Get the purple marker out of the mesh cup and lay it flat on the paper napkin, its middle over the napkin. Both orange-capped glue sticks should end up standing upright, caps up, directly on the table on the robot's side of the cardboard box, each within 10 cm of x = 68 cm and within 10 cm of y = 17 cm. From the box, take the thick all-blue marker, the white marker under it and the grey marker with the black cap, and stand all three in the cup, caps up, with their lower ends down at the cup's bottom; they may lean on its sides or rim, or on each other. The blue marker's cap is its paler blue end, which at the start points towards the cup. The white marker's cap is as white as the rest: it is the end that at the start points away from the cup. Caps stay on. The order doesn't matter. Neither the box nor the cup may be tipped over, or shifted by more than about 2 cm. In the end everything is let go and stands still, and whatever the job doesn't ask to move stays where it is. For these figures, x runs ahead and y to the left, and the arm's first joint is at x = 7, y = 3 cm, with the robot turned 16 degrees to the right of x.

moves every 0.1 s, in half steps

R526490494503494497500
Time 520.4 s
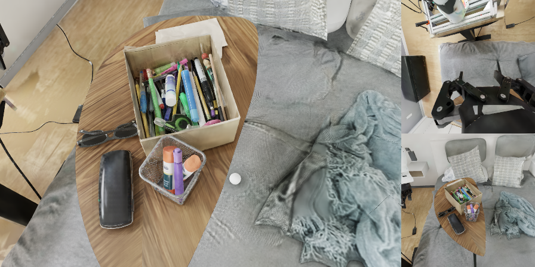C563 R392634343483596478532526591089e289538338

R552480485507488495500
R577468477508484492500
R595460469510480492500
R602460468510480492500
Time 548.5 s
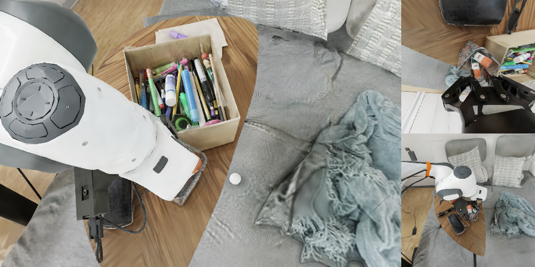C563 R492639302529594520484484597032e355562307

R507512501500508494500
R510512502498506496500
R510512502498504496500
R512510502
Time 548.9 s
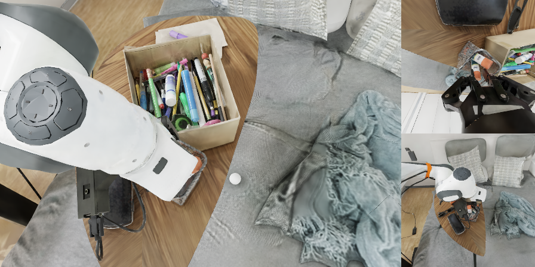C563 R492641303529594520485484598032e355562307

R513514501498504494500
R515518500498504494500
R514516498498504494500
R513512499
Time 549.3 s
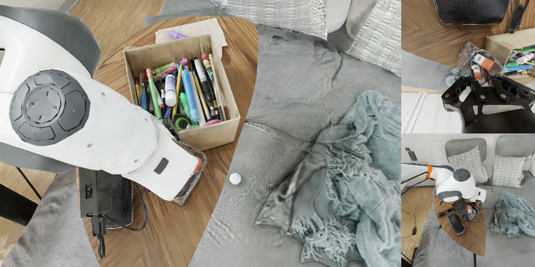C563 R492643303530593520486484598032e356562307

R512506497
R512504497
R510502498
R510502498
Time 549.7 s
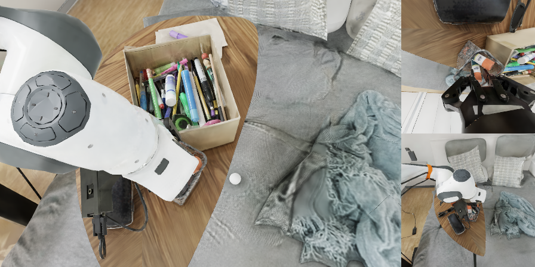C563 R493643303531593519486484598032e356562307

R508502499
R506502498499500498468
R504502498500500500468
R502500499500500500472
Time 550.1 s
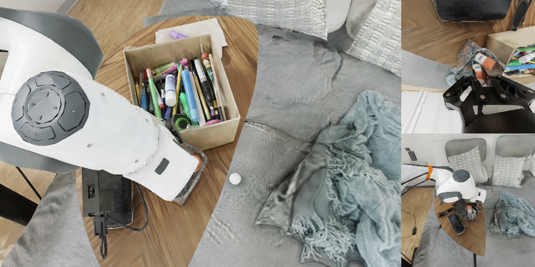C563 R493643303532593519486485598025e356562307

R502500499500500500476
R502500499500500500476
R502500499500500500476
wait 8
R499494498498500494490
R497486499495500487490
R493476499492498480490
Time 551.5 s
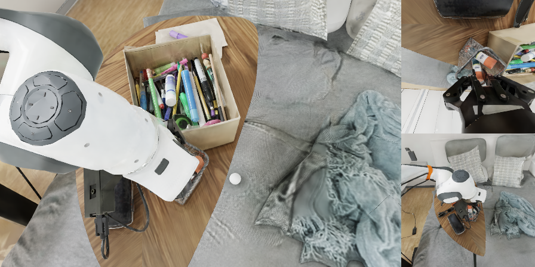C563 R495643303536592518487486598025e355562308

R482466503488498477490
R471450503487494473490
R464436502483494470490
R461424501485494474490
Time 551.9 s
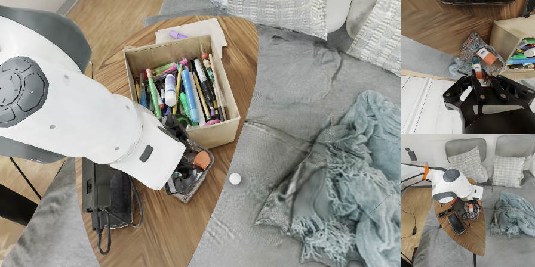C563 R498637303549586512486494599025e352558309

R457420501484494478490
R455406501492494490490
R456394503497496499490
R458386503502498506490
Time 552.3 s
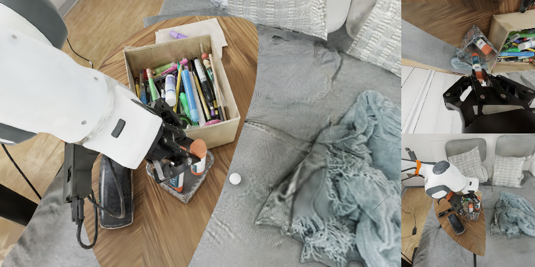C563 R497626302555583509485499599025e346553311

R457384507505498513490
R466414508507498512490
R473448509506498508490
R479480507505498507490
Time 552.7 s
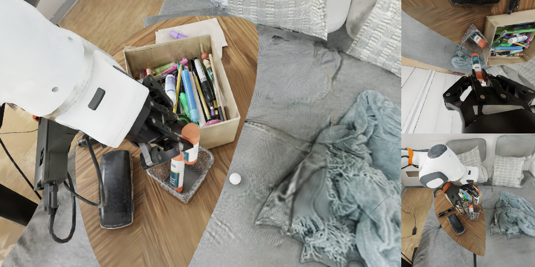C563 R494612302553584509485499599025e342550313

R482498508505498507490
R482500508505498507490
R483498507504498505490
R485496506
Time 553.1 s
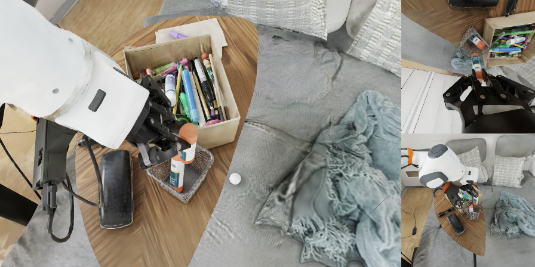C563 R493613303551585510485497599025e342550313

R489494505
R490492502
R492494501
R496496500
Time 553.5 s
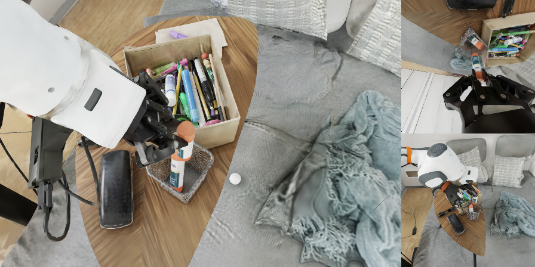C563 R492611303551585511485496599025e341550313

hold
R497504499
R497504499
R497504499
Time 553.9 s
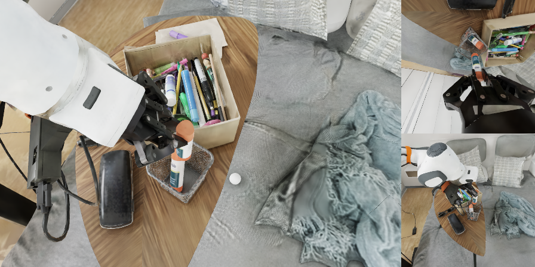C563 R492611303551585511484496599025e341549313

R498504501
hold
hold
hold
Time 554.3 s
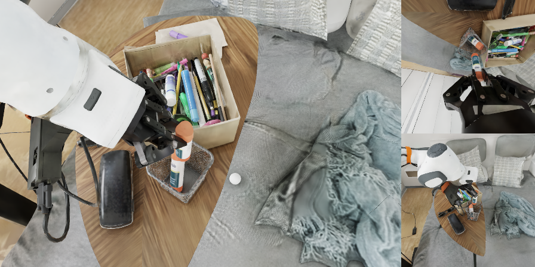C563 R491612303550586511484496599025e341549313

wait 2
R484496524501494502490
R465492547502486506490
R461492551500486506490
R447490561501482508490
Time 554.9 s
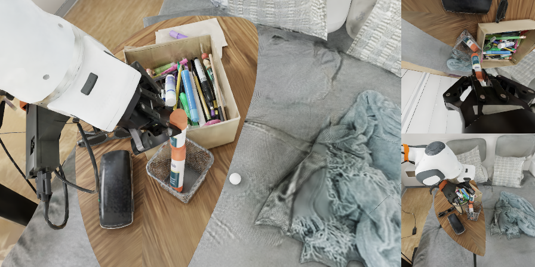C563 R489611308549586514480495598025e339548314

R441490566502480510490
R434490571503476512490
R447492550501482508490
R448494552501482508490
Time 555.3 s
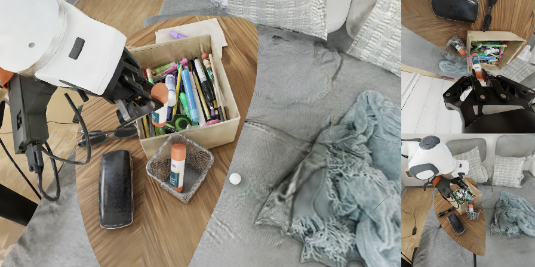C563 R481609320543588521469493595025e334545317

R445496555501480508490
R439496567501478508490
R454496550500484506490
R451498553502482506490
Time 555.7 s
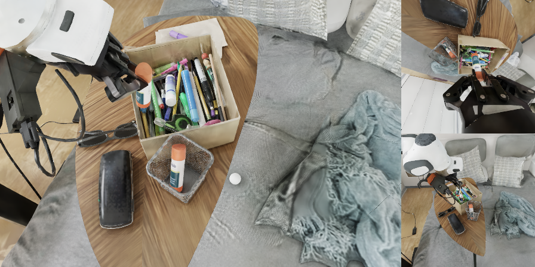C563 R474609329538589526460491591025e330543320

R448502557502480506490
R443506565504476505490
R455504549502482504490
R454506552503482501490
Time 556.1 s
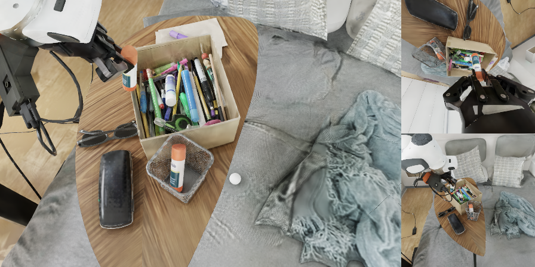C563 R467610338533589531451488587025e326541322

R451510555503480501490
R447514565504476500490
R458510550503482501490
R459514552502480499490
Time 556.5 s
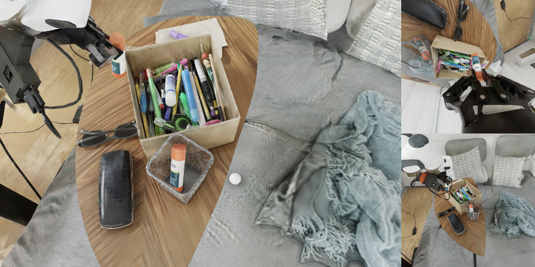C563 R460612348529589536442486580025e322540325

R457516557502478499490
R452522568504476498490
R461516553504482498490
R463518557503482497490
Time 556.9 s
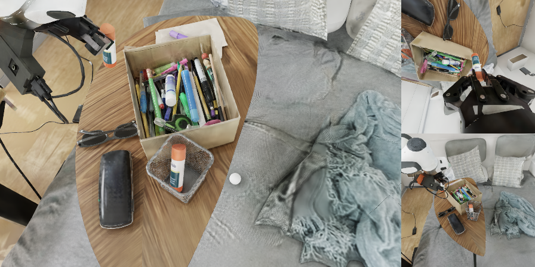C563 R454616357525588541433485573025e320539328

R464520559504480494490
R461526568505476491490
R472520553503482492490
R480530550502484488490
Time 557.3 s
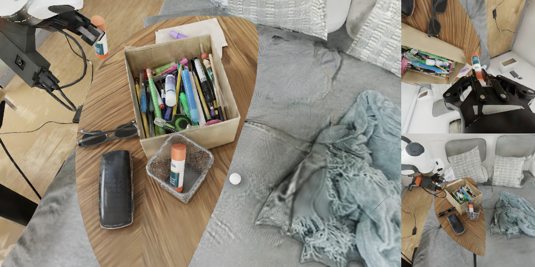C563 R448620366521586546426483565025e317539330

R486540549502482484490
R487546553502482484490
R500562546500482480490
R512566534500484478490
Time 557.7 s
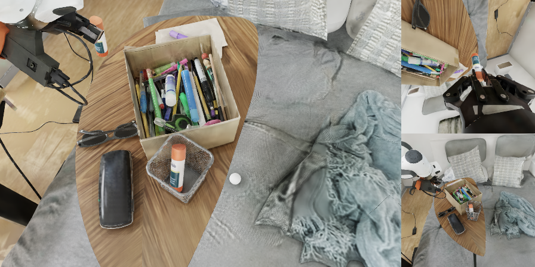C563 R444629373522584550418488556025e317539331

R522568526500486478490
R525548518502490484490
R528542514501492487490
R529534512502494488490
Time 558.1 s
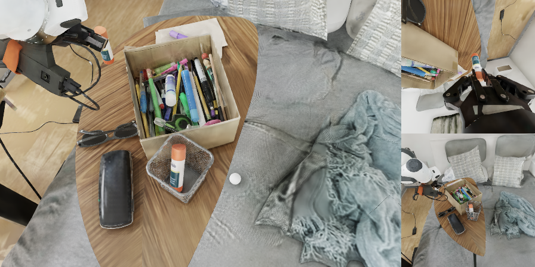C563 R444637375524583551414494551025e319539331

R528530514502496488490
R526524515502498490490
R523522514501500493490
R522518512
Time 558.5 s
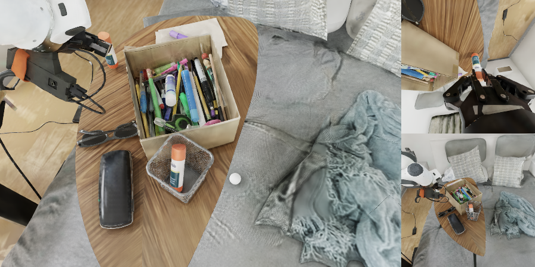C563 R445642376526582551413496550025e322540330

R522518510
R522514510
R522516510
R520516511
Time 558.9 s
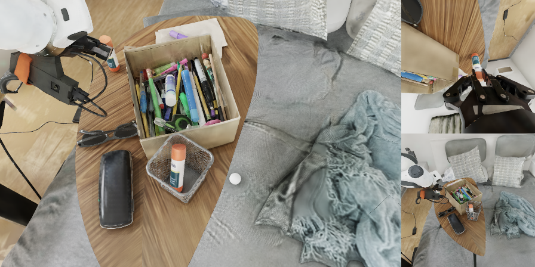C563 R445644375526582551413496550025e323540329

R520512511
R520508511
R520508511
R520508511
R520508511
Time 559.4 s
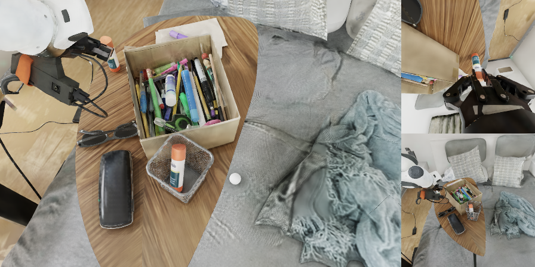C563 R445645376527582551414497550025e323540329

R520508511
R517508510
R514508507502498499519
R510508504503498501519
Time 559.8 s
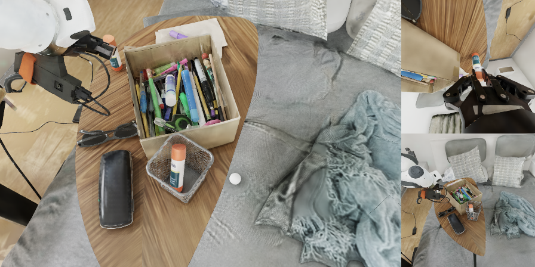C563 R447645377528581551414498550029e325541329

R507508501501498502519
R507498501500500500510
R506486500
R502480499
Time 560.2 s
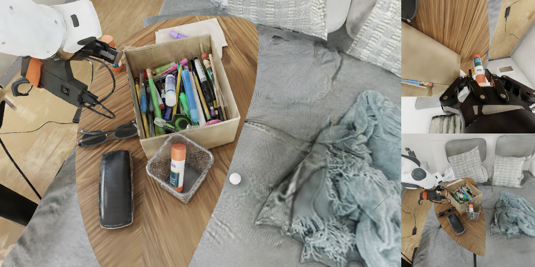C563 R448647377527581552413497550044e328542328

R497482497
R492488497
R490494496
R489496494
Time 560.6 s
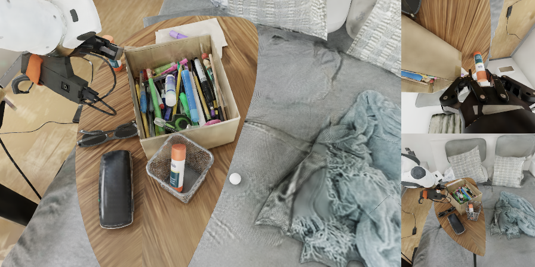C563 R449645377528581552413498550044e327541328

R488500496
R488504496
R488504496
R490504498
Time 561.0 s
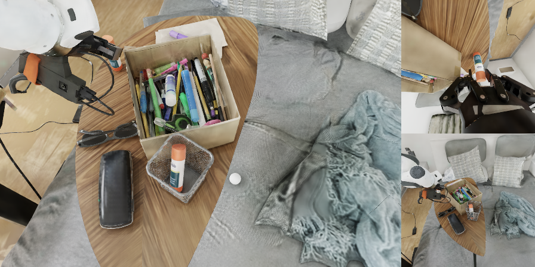C563 R448645377528581551413499550044e326541328

R495502498
hold
hold
hold
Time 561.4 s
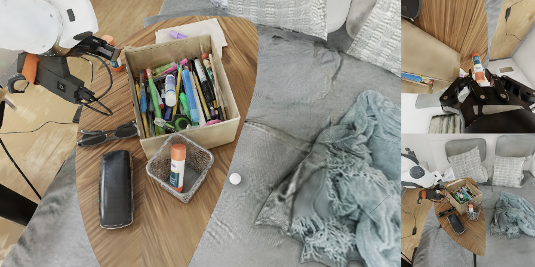C563 R447646377528581551414498550044e326541329

hold
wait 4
R497474493
R494452485
R494428474
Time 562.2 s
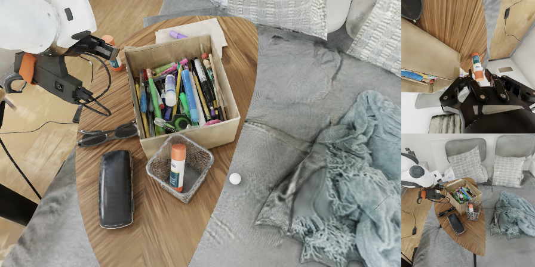C563 R447643376527582551413497550044e324540329

R495414467500498500500
R511408450492494501500
R529406436486492502500
R546420429484490502500
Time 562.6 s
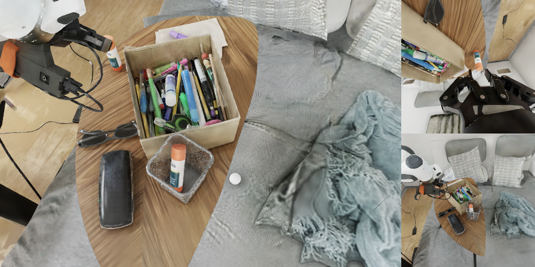C563 R447630368525585547412500547044e318539330

R557436429486488504500
R562450431487488505500
R555472455494490502500
R562486457495490504488
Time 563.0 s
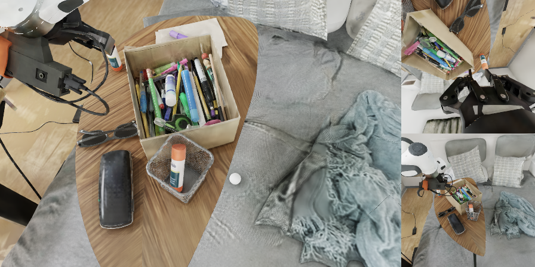C563 R452621356522589540410502543042e321540327

R567494453495488504488
R573494441493488505492
R565496458497490503500
R569498452497490503500
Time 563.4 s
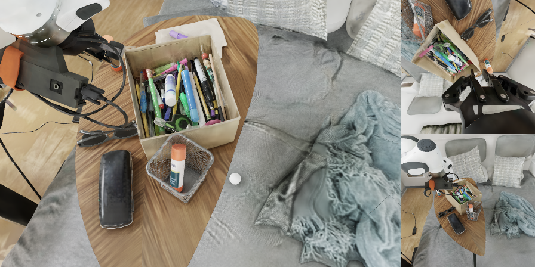C563 R458620347518592536408503539032e328542323

R570502449497488503500
R577504440494488502500
R567504457499490503500
R570508455498488501500
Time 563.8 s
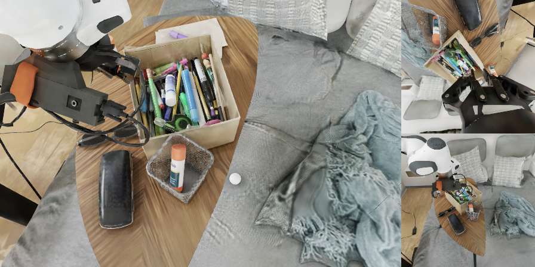C563 R463620338515594531407503536032e334545319

R573510452496486502500
R579512441494484500500
R569512458497486499500
R573516457499486498500
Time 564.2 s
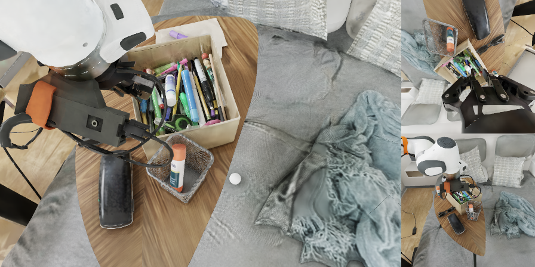C563 R470620327512596526405503532032e342550315

R574520454497484499500
R581520445495482498500
R571518462498484496500
R574524460498484496500
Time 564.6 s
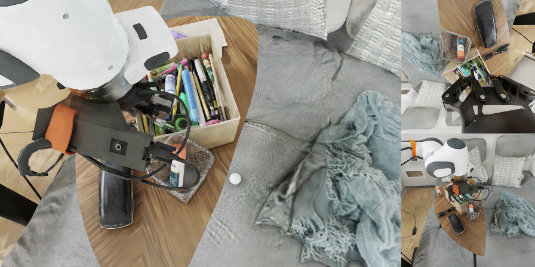C563 R476621319511597523404504529032e349555312

R574528454496484495500
R579530445494482496500
R569528463498484494500
R566540470499484498500
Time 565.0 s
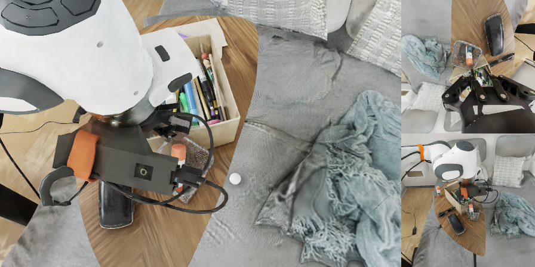C563 R483623309510598518403506524032e357563309

R559550480498484501500
R556554483496484502500
R551550492498484501500
R544548501499486503500
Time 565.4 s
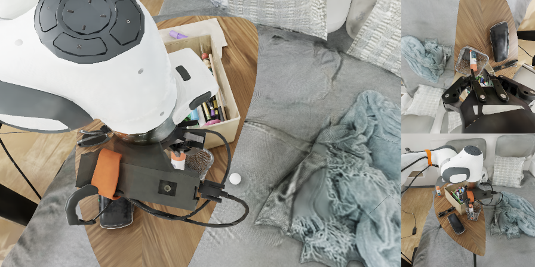C563 R486628305507599515402504521032e363569309

R536544509501488502500
R531540513501488502500
R528540514501488502500
R524538516501488502500
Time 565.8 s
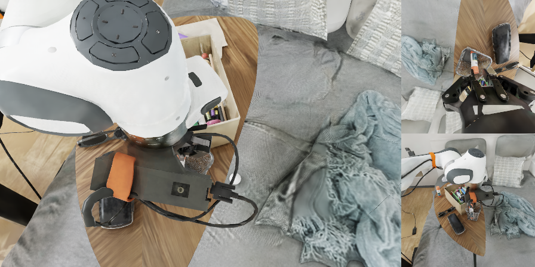C563 R487632304504599514402501518032e367575309

R523538514503490501500
R523538514503490501500
R522536512502490499500
R522530512502490499500
